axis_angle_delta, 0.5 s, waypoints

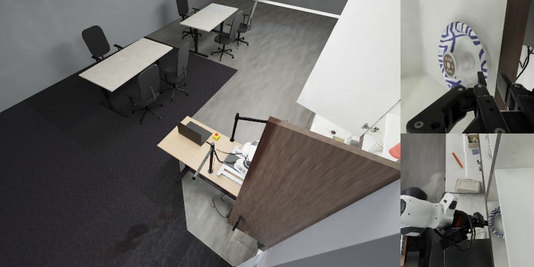R 660 -229 711, 81 5 -58, -58 -4 -82, 23. Camera 152 -1082 1880, -37 50 -78, 81 59 0

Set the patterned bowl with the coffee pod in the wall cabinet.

position: -11.1 -0.1 3.6; rotation: 0.32 -0.77 0.55 1.2; gripper: 8.4
